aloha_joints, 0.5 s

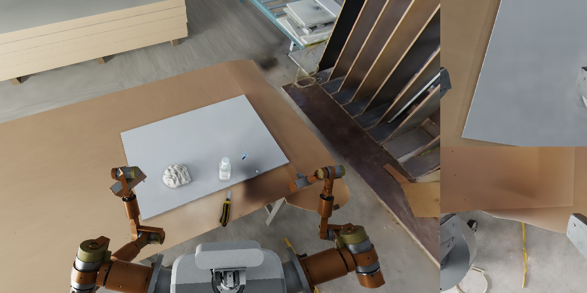R joints 119 -81 -69 -117 19 133 -11, 411 -414 121, 24 4 -97, 29 -96 3, 69. L joints 49 106 -104 -111 16 134 -39, 448 437 126, 23 0 -97, 63 -77 14, 84. Camera -103 29 1307, 55 -3 -83, -5 -100 0
[0.849, 1.850, -1.808, -1.946, 0.276, 2.340, -0.672, 1.00, 2.070, -1.422, -1.198, -2.034, 0.328, 2.329, -0.195, 0.82]

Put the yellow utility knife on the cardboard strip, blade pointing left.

[0.744, 1.828, -1.763, -1.680, 0.193, 2.265, -0.801, 1.00, 2.232, -1.464, -1.617, -1.933, 0.512, 2.419, -0.501, 0.81]
